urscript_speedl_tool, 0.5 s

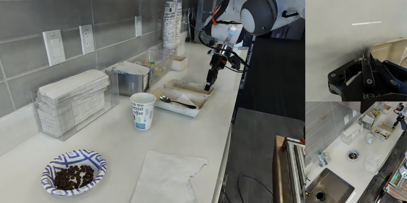R 284 414 954, -35 84 -41, -41 -53 -74, 7. Camera 435, 1 46 89, 100 -2 0

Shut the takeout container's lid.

speedl(in_tool([-0.001, 0.003, -0.006, 0.03, 0.00, 0.00]), a=5)
rq_move(255)
